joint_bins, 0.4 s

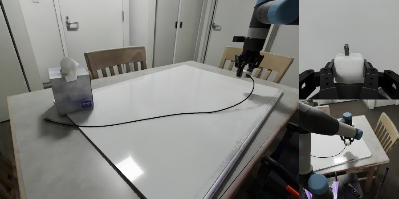R joints -228 -73 115 -131 -90 -21, 443 -287 97, -1 1 -100, -44 -90 0, 42. Camera 191 519 309, 66 -59 -46, -65 -76 5

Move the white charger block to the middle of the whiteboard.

128 128 128 128 128 128 7
